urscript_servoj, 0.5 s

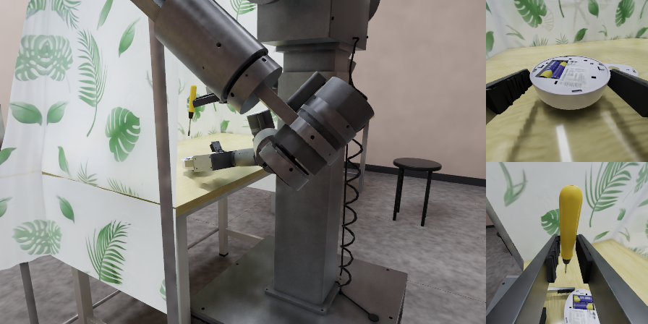R joints 108 -90 -130 -103 17 46 -9, 250 118 224, 40 89 -22, 91 -40 4, 19. L joints -45 -107 139 -104 -60 -43 103, 261 83 41, 94 -26 -23, -27 -96 -3, 93. Camera -369 835 278, 52 -82 -24, -84 -54 0
servoj([1.8923, -1.5711, -2.2712, -1.7974, 0.2929, 0.8023, -0.1586]) # right
rq_move(204) # right
servoj([-0.7774, -1.8692, 2.4222, -1.8147, -1.0511, -0.7422, 1.7996]) # left
rq_move(8) # left

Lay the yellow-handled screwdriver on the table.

rq_move(242) # right
servoj([-0.7837, -1.8711, 2.4104, -1.8019, -1.0474, -0.7319, 1.7875]) # left
rq_move(44) # left
